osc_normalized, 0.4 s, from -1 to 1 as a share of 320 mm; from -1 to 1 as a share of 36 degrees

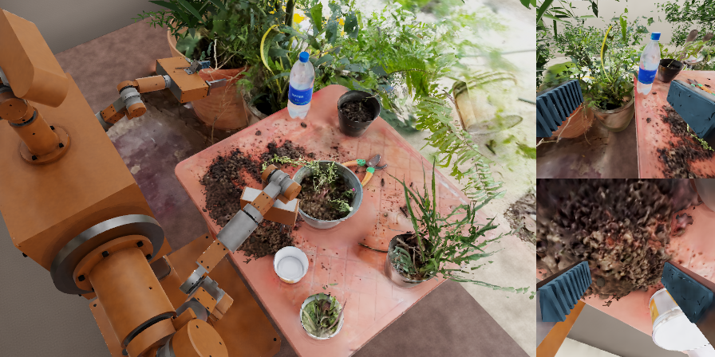R 377 -50 67, 0 0 -100, 64 -77 0, 72. L 473 399 282, 94 2 -34, 2 -100 -1, 88. Camera 67 -482 1189, 30 43 -85, 82 -57 0

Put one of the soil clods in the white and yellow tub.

[0.001, 0.003, -0.030, 0.005, 0.006, 0.005, -0.27, 0.000, 0.000, 0.000, 0.000, 0.000, 0.000, -1.00]
